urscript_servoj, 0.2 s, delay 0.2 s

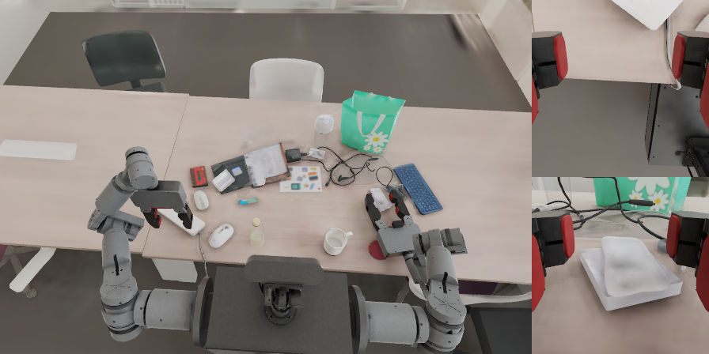R joints -35 70 65 68 -15 -108 26, 612 -460 42, 97 22 -11, 22 -98 0, 100. L joints -148 -62 126 -112 -73 134 -67, 376 431 160, -2 1 -100, -1 -100 -1, 106. Camera -147 21 1364, 53 3 -84, 6 -100 0
servoj([-0.6112, 1.2250, 1.1297, 1.1897, -0.2667, -1.8930, 0.4482]) # right
rq_move(15) # right
servoj([-2.5910, -1.0875, 2.2018, -1.9550, -1.2753, 2.3319, -1.1627]) # left
rq_move(0) # left

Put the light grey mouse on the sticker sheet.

servoj([-0.6066, 1.2214, 1.1264, 1.2060, -0.2713, -1.9072, 0.4474]) # right
rq_move(0) # right
